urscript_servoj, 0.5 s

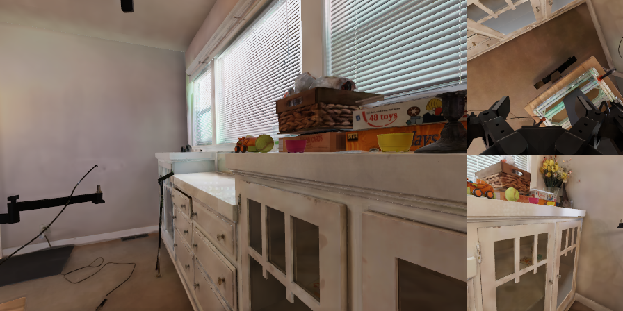R joints -205 -115 116 -92 -89 15, 347 -7 298, 3 1 -100, -64 -76 -2, 85. Camera 233 -449 14, 65 76 -3, 76 -65 -3
servoj([-3.5767, -2.0103, 2.0275, -1.6130, -1.5501, 0.2665])
rq_move(0)

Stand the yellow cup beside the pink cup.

servoj([-3.6948, -1.7065, 2.0109, -2.0522, -1.5129, -0.0682])
rq_move(147)
